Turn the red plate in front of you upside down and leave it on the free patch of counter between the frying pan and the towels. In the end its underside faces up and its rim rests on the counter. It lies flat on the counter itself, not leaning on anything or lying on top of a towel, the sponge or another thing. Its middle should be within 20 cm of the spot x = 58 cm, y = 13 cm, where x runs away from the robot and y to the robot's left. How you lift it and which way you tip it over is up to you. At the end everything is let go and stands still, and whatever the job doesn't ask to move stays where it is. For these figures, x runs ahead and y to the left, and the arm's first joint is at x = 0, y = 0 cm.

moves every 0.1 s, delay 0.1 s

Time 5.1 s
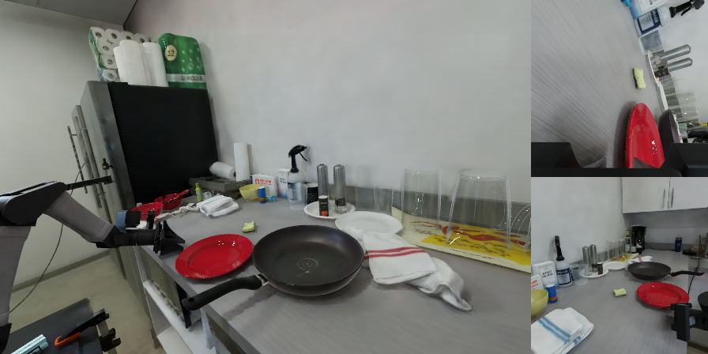C512 R415592435585530544542412477032

R527499486
R532499483
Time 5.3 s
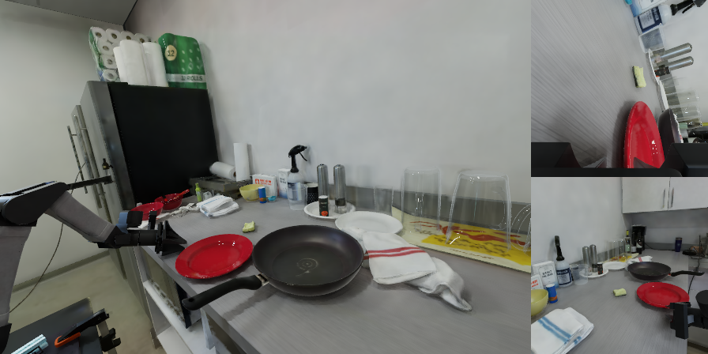C512 R417592433585531543543412478032

R529497486
R525498487
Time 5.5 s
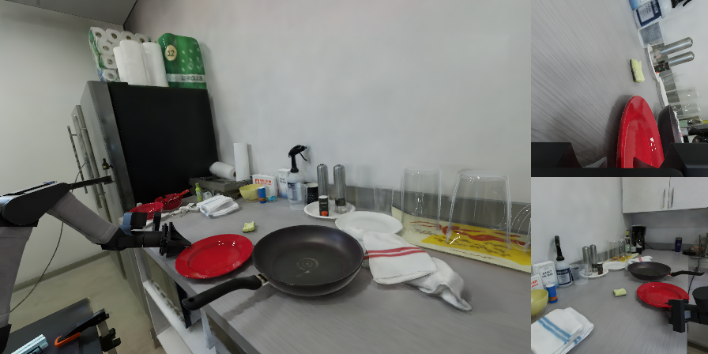C512 R423593430585531542543413477031

R516498491
R510498494
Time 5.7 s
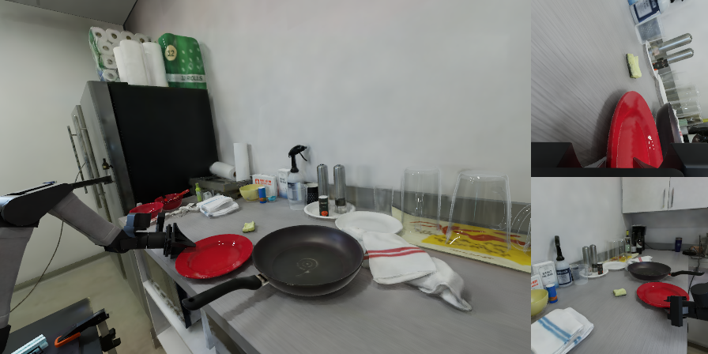C512 R427593428586530542542413476031

R504498497
R504498496
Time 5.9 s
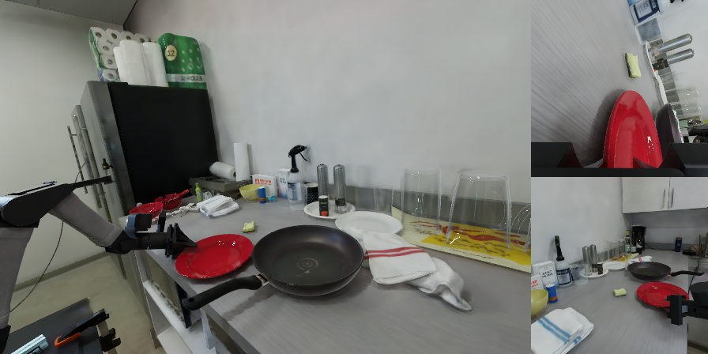C512 R428593428585530543543413477031

R504498496500500499469
R503498495500501499469
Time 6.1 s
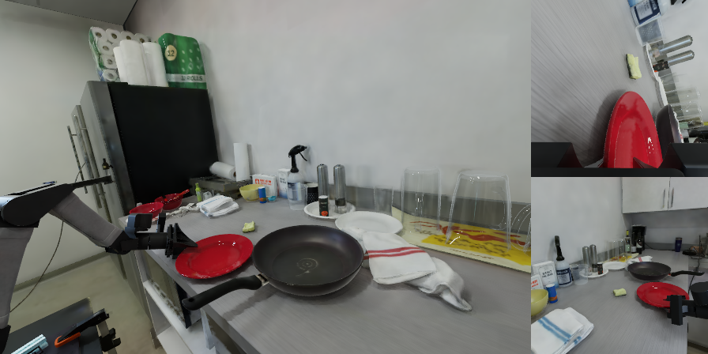C512 R428593428584530544543413478025

R503496496501501499482
R502496498502501499494
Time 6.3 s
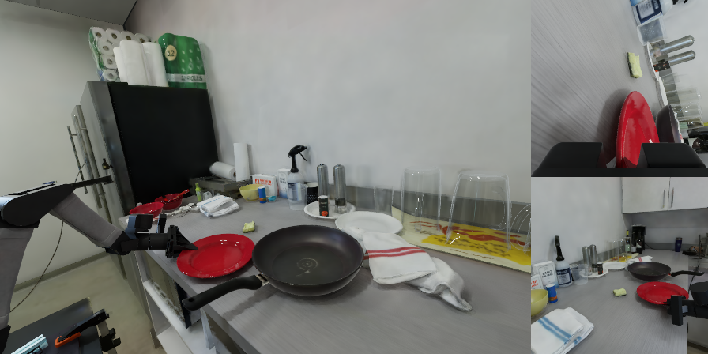C512 R429593428585531544543412479006

R501496498502501500494
R501497498502501500494
